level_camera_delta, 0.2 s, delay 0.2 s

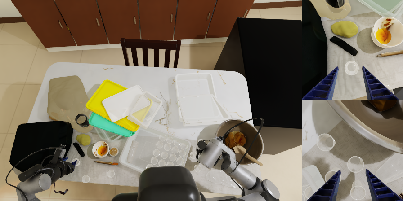R 282 1141 211, 18 97 19, 73 0 -68, 53. L -457 1118 189, 17 82 55, 96 -1 -28, 52. Camera 1215, -2 90 44, 100 2 0

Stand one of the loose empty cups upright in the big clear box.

R505527501499517500499 L500500500500500500499
